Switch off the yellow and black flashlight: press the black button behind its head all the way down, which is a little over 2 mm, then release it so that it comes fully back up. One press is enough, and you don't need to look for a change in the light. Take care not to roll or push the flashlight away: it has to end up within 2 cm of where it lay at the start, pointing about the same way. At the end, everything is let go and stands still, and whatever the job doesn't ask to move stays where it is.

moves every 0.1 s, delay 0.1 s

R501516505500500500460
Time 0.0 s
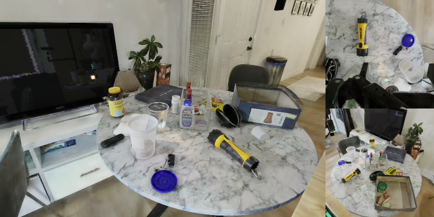C527 R572494373485597483417479449088e665429298

R503533510501500500460
R505555516502500500460
R507570521502500500460
R510578523502500499460
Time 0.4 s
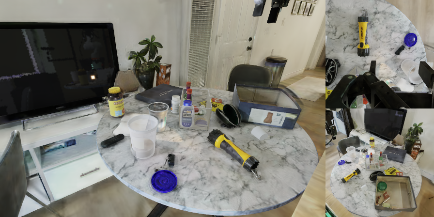C527 R572505375485598484416479450058e663428300

R511580524503499499460
R510580523503499499460
R510579522503499500461
R509579521503499500470
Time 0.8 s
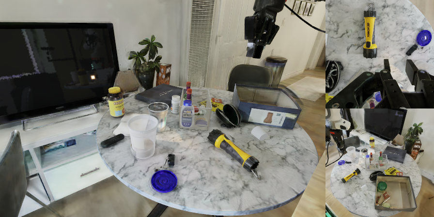C527 R574530382486598486415481450021e658426306

R507579520503499500479
R505580518503499500489
R502580516
R500581513501500500500
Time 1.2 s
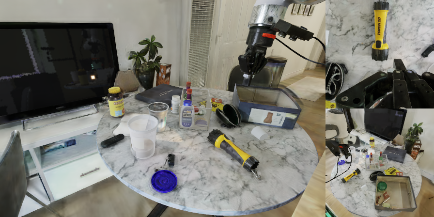C527 R576553387487599490415483450000e648424318

R498582511501500500500
R496576508
R495570506502499500500
R494556505
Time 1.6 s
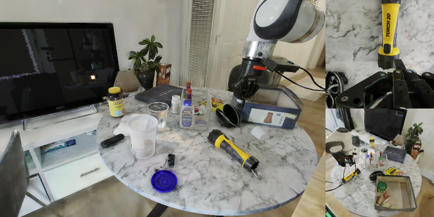C527 R576576389487599491415484450000e634426333

R493545505
R492527505
R493513505
R494504504
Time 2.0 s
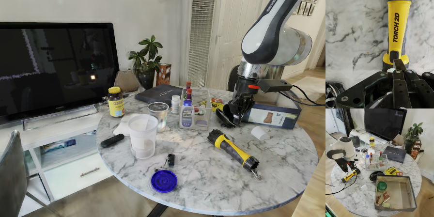C527 R575588389488599491415485450000e624430342

R494499503
R495497502
R496498502
R497498501
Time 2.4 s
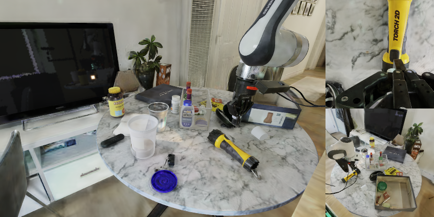C527 R574588390487599491415485450000e623431343

hold
hold
hold
hold
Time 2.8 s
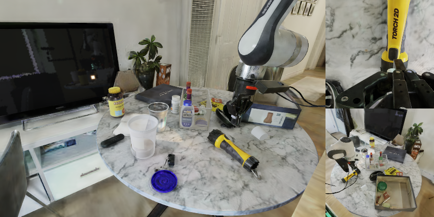C527 R574587390487599492415484449000e622431343

R498513500
R496524500500501499500
R496531500
R496534501
R496532502500501498500
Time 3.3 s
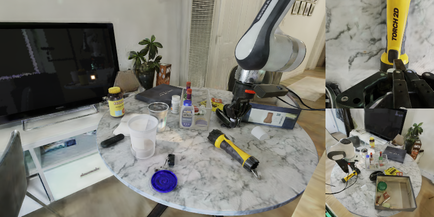C527 R573593389487599493415485450000e619433346

R496528503
R497523504
R498516504
R499513504
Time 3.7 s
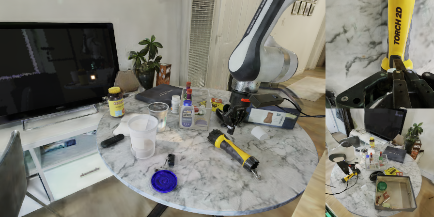C527 R572599389488599493414486450000e614437350

R499512504
R499512503
R500512502
R500512502
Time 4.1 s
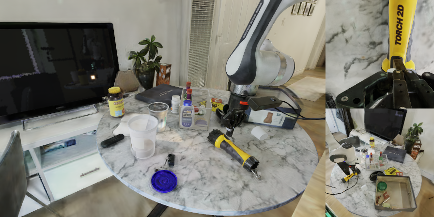C527 R571602389488599493414486450000e612439352

R500511502
R500509502
R500507503
R500506503
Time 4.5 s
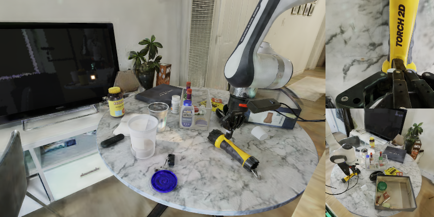C527 R571603389488599493414486450000e611440354

R500506503
R500506503
R500506503
R500506503
R501506503
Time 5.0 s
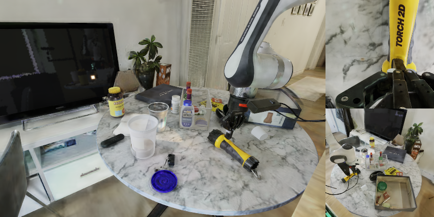C527 R571603389488599493415486450000e612440354

R501506503
R502509501
R503511500
R504514499
R505516498
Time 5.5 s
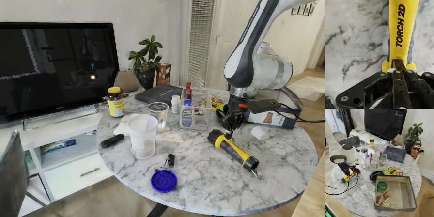C527 R571603389487599493415486450000e612441355

R506517498
R507519497
R507519497
R507519497
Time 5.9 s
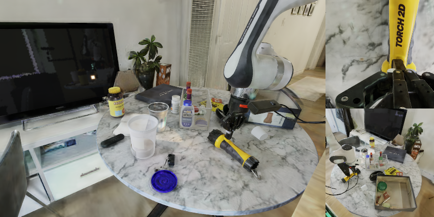C527 R571604389486599494415485450000e612441355

R507519497
R507519497
R507519497
R507519497
R507519497
R507519497
R507507496
R508496496
R509482495499501498540
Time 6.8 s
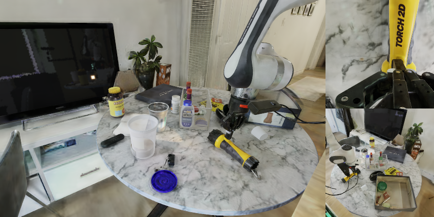C527 R571603389486599494415485450000e613440355

R509468494499501498540
R509453493498501498540
R508441490498501499540
R510437487498501499540
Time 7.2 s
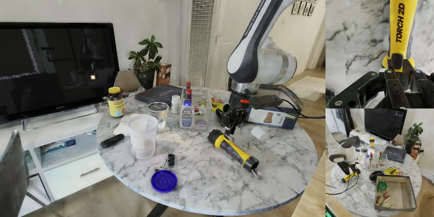C527 R571596390487599494415486449029e617436348

R512438485498502499540
R513455485498502499540
R513472486498502499540
R512486488498502498533
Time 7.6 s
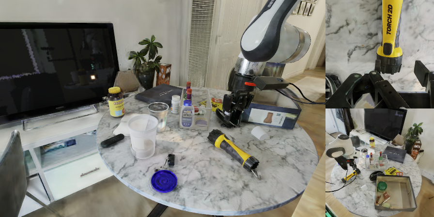C527 R571581389485599494415485450064e626429339

R511495489498501497524
R509497491498501497515
R508497492498501497507
R506496494
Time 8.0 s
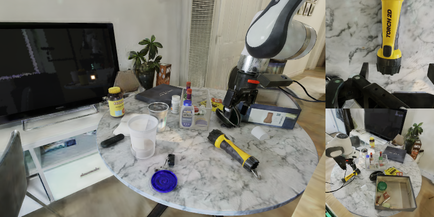C527 R573581387487599493415486450088e628428337

R504496496
R502497498
R501498499
hold
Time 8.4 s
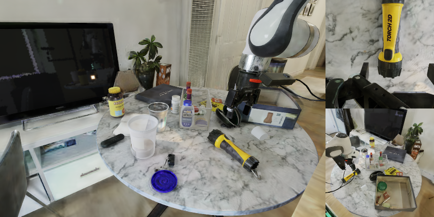C527 R574580386488599493414486451088e630427336

hold
hold
hold
hold
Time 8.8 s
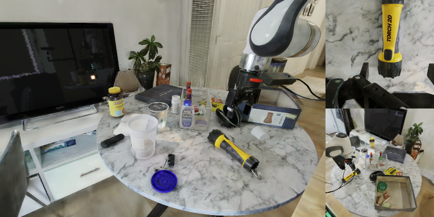C527 R574580386488599493414486451088e630427335

hold
hold
hold
hold
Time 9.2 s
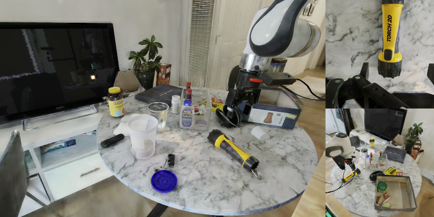C527 R574580386488599493414486451088e630427335

hold
hold
hold
hold
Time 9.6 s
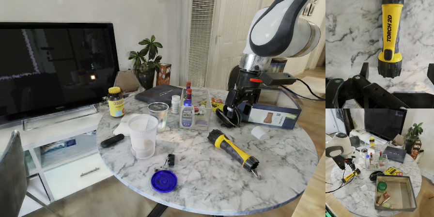C527 R574580386488599493414486451088e630427335

hold
hold
hold
hold
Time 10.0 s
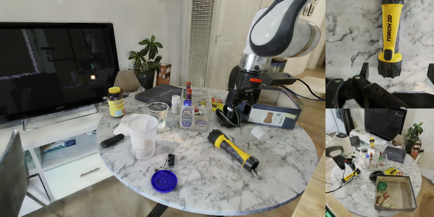C527 R574580386488599493414486451088e630427335

done
